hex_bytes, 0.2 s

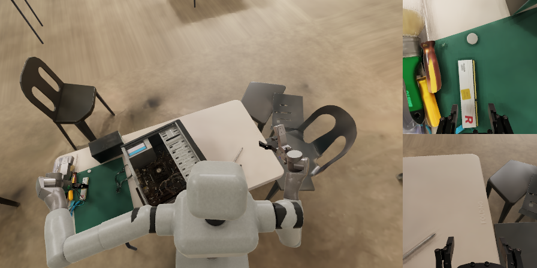R 339 1101 634, -26 60 76, 95 4 30, 70. L -667 1165 395, -2 97 26, 99 -1 12, 48. Camera 1217, -2 85 53, 100 2 0

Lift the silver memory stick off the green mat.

8008008008008008000008057F882B800800800547
